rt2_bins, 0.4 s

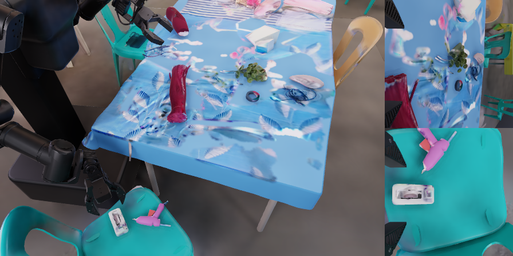R 248 -448 -176, 13 -17 -98, -79 -61 0, 88. L 373 228 155, 81 -13 -57, -15 -99 2, 108. Camera 653 -825 817, -12 63 -76, 99 16 -2

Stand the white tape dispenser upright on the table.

0 130 125 90 129 129 129 47 128 128 128 128 128 128 0
